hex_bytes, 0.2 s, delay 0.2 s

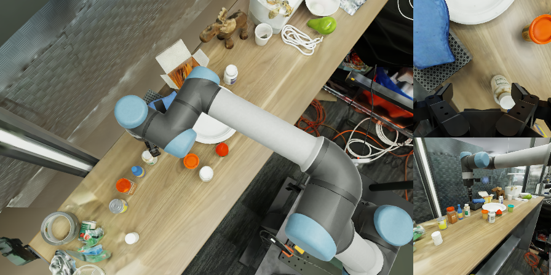R -175 1028 223, 0 100 0, 40 0 -92, 85. Camera 1146, 0 98 21, 100 0 0

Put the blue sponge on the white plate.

8AC77B8067F68137DD002
